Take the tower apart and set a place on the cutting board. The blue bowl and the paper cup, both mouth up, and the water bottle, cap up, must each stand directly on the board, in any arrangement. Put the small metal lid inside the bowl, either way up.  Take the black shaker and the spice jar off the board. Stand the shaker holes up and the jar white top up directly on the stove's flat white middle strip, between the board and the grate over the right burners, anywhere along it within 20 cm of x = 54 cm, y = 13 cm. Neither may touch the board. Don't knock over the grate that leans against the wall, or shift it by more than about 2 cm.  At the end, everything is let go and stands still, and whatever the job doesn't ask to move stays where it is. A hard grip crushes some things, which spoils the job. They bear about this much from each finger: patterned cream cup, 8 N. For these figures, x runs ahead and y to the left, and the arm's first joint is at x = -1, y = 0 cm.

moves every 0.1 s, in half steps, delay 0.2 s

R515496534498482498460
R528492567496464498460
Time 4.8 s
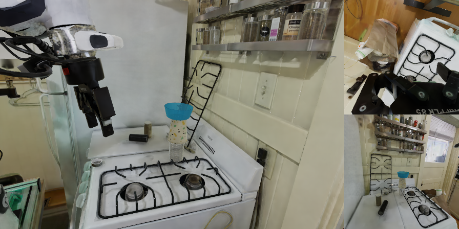C519 R460549348519598499434513574087e333480316

R550486613494442496460
R565482644492426496471
R575478660490418498481
R581480668490416498490
R585480669488414498500
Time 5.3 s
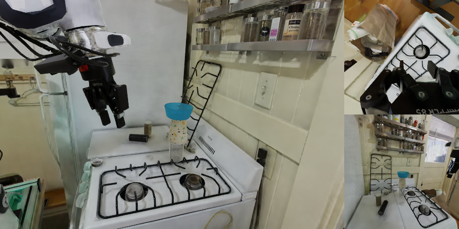C519 R466548366522597502415519549045e343475314

R587480669488414498500
R587480669490414500500
R587478669490414500500
R589478667490414498500
R591478667490414498500
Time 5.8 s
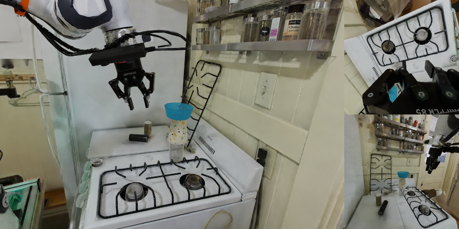C519 R478544396523597507403523496045e367464321

R583482652492422498500
R576484636492432498500
R557488592496454498500
R540488555498474500500
R523488525500486500500
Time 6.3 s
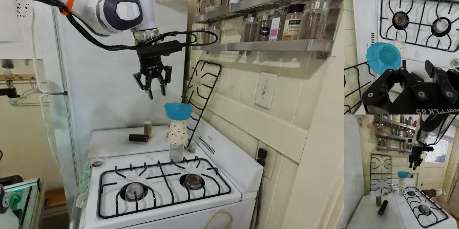C519 R490542422520597511415523453045e384460336

R512488510502492502500
R506488506502494502500
R502488504
R500492504
R498496504
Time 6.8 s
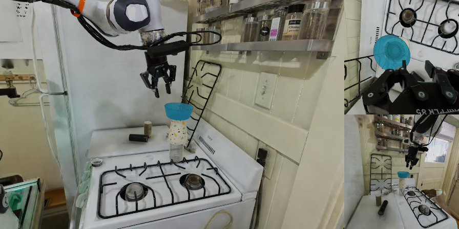C519 R493542424520597512418523448045e388460341

hold
hold
hold
hold
hold
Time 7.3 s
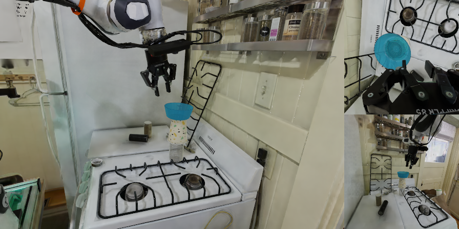C519 R492541425519597512418523447045e388460341

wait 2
R510528502
R518558505498502500500
R524584509
R528598513498500498500
R524594511
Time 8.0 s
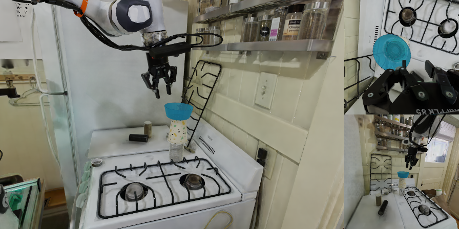C519 R494546425518598511417521448045e390461343

R520582509
R514560506
R510544504
R506526502
R502514500
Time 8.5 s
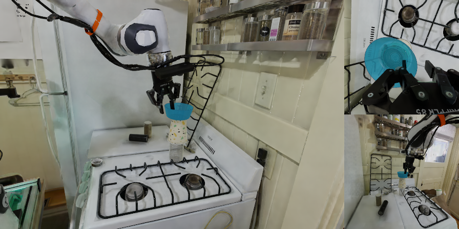C519 R497560427518598509417520447045e395462350

R502506498504500496460
R500504498504500496460
R500504498504500498460
R500504498504500498468
R498504496502500498478
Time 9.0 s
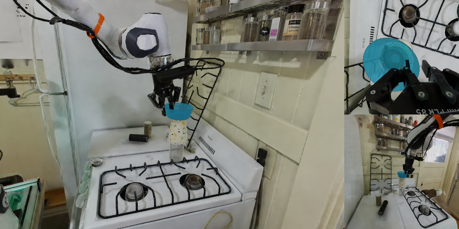C519 R498562427518598509417520447022e396462351

R498502496502500498488
R496500494
R496500494
R496500494
R496500496
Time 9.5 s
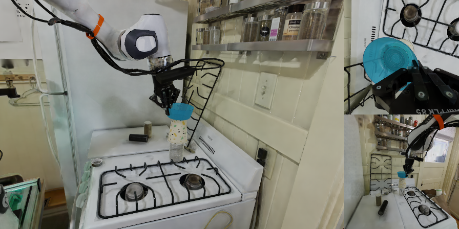C519 R498562427519598510418522448004e396462351

hold
hold
hold
R500484500
R500466500
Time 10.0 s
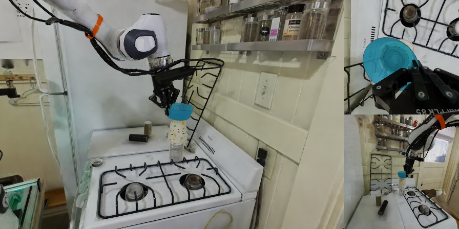C519 R498562427519598511418522448004e395462350

R500452498
R502438498
R504448500
R506462500
R508478500
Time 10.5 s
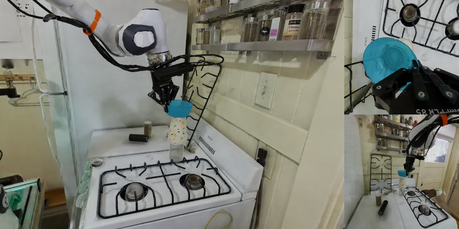C519 R497557427519598511418522448003e394461348

R508486500
R510488502
R510488502
R510490502
R510494502
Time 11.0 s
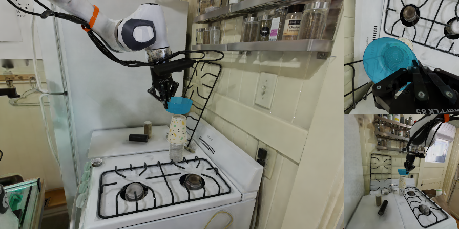C519 R497555427519598511418522448003e393461347

R508500502
R506504502
R504504502
R502504502
hold
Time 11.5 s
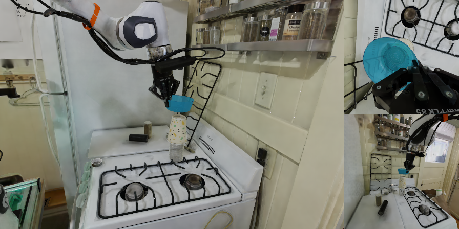C519 R498554427519598510418522447003e394461348

hold
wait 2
R465490517500492500497
R429480536500484500497
R384484560502472500497
R348490573502464500497
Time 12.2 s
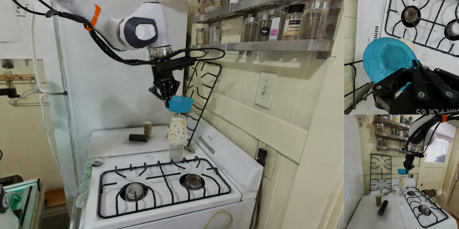C519 R496554429519598510419521445003e393461348

R330518571502458500497
R326544565502456500497
R340576559504456498497
R352598557506456498497
R362612554506456498497
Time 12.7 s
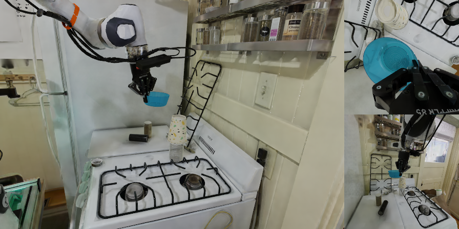C519 R469556445516598513434520428003e388461346

R366616554506458500497
R368618558506458500497
R368620562506458502497
R368620566506460502497
R368620568506460504497
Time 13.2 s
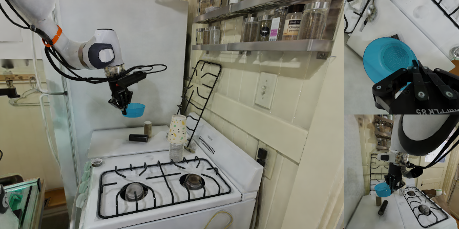C519 R444577456513598517455521413003e387461352

R376618564504462504497
R382614562504462502497
R419604545504474502497
R453596527504484502497
R484576514504492502497
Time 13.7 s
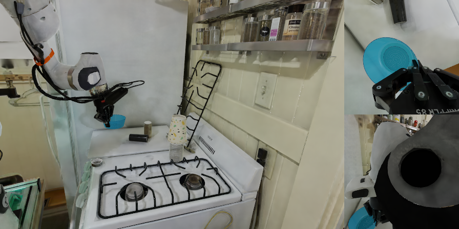C519 R419600468508598520476521405003e389465366

R500560508504494500497
R502542508504496500497
R504530508
R504518506
R504512502
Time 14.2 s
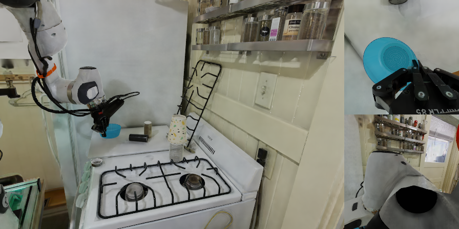C519 R418610469506598521478522405003e391468375

R504512498
R504512498
R504512498502498498527
R504512498502498498527
R502510496502498500525
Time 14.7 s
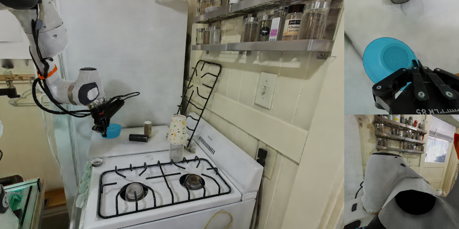C519 R418610470507597521478522405005e392469376

R500504498502498500515
R498496498502498500506
R498492498
R498492498
R496492496
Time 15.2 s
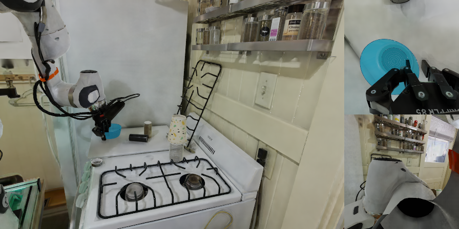C519 R419612470507597522480523405030e392470377

R496492496
R498494496
R498494496
R500496496
R500498496
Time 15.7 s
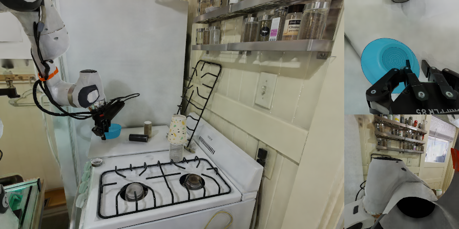C519 R418612470506597522479523405030e392470377

hold
hold
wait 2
R500470496
R498440490
R528422487492500488536
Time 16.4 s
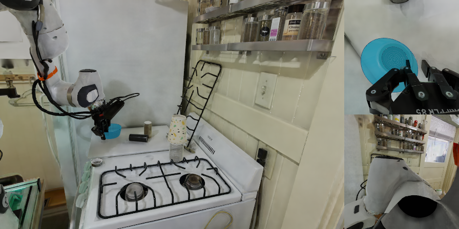C519 R418611469507597523479524405030e391468375

R558414484485498474536
R606432491475498457534
R638454502468500443524
R661474515464502435515
R671486527464502431506
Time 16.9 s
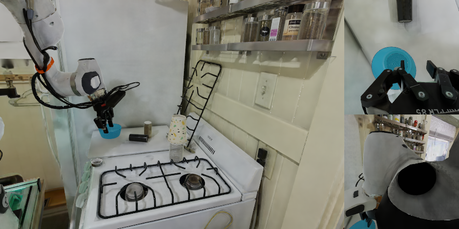C519 R429598466522597514487517402061e390466370

R657496533468502437500
R639502538472502445500
R595508535483504461500
R561508532491504474500
R535506527498504484500
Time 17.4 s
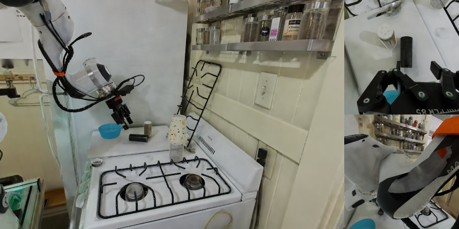C519 R454595467553585496492500400066e391469376

R525502519500504488500
R520500515502504490500
R518500513502504490500
R514504512502504492500
R508506510
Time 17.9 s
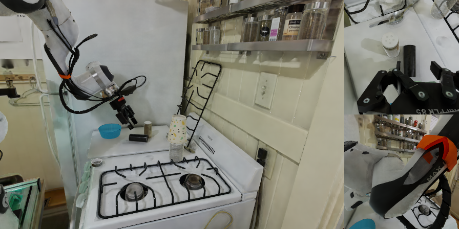C519 R457595469557582494491499400066e392472381

R504504506
hold
hold
hold
hold
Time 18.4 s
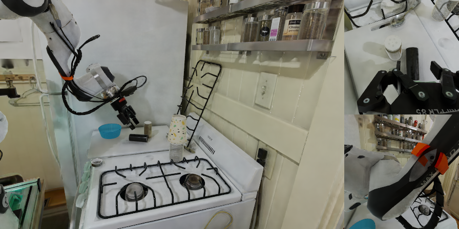C519 R458596471559581494490500401066e392473383

R498498496
R498498496
R498498496
R498498496
R498498496
R498498496
R502526494
R506552490
R510574492
R510592496
R510586502
R508574506
R508558510
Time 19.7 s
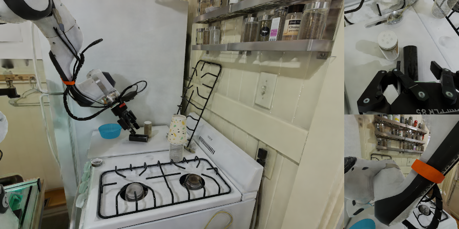C519 R460605468559580493489499401066e393476386

R508546516
R509532518
R509522518
R506516516
R506514516
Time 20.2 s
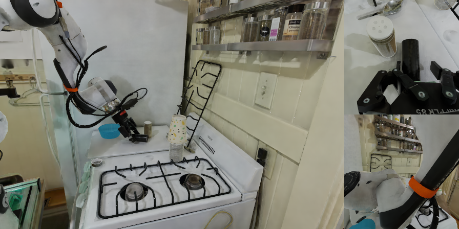C519 R460612467559580492489498401066e394479390

R506512512502498502460
R504510508500498502460
R504506504500500502460
R500502502500500502460
R498500500500500502460
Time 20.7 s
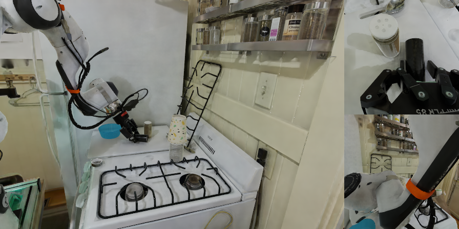C519 R461613469559581494490500401041e395480392

R496500498500498502461
R496500498500498502461
R496500498498498502461
R496500498
R496500498
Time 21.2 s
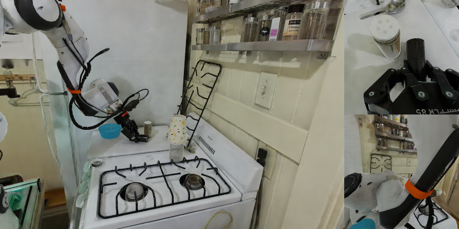C519 R461613469558581494490500401039e396480392

R496500496
R496500496
R496470496
R496440496
R496414496
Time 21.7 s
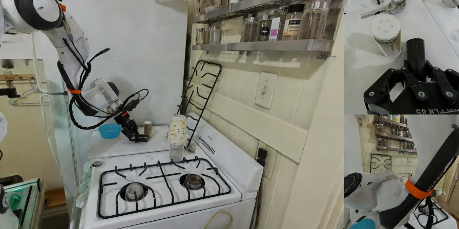C519 R461613470558581494491499400039e396480391

R500394490
R500414484
R497444478
R495474476498506500490
R495490476498506500490
